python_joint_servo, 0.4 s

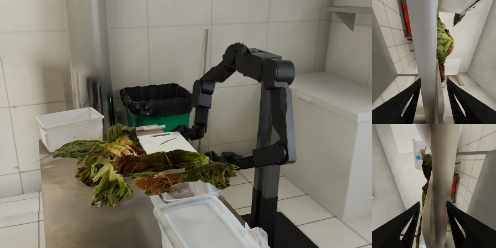R joints -20 48 92 -74 -127 60 -58, 352 -302 0, 100 2 1, 1 2 -100, 54. L joints 6 -25 -67 81 107 -28 60, 347 100 -4, 100 0 0, 0 1 100, 53. Camera 987 1685 833, -32 -88 -34, -94 34 0
right.servo_j([-0.342, 0.836, 1.606, -1.299, -2.215, 1.050, -1.006])
right.gripper.move(0.054)
left.servo_j([0.104, -0.430, -1.174, 1.420, 1.868, -0.497, 1.053])
left.gripper.move(0.053)

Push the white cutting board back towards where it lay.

right.servo_j([-0.345, 0.806, 1.610, -1.218, -2.267, 1.067, -0.971])
right.gripper.move(0.085)
left.servo_j([0.115, -0.409, -1.171, 1.347, 1.885, -0.534, 1.021])
left.gripper.move(0.085)
